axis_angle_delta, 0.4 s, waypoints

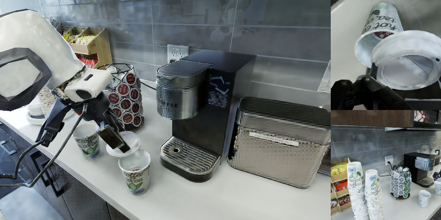R 427 -223 161, 36 -25 -90, 56 83 0, 78. Camera 175 -558 474, 70 53 -48, 59 -80 -2

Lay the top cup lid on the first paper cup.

position: 0.0 -3.2 -1.2; rotation: 0.05 1.00 0.04 0.2; gripper: 3.9
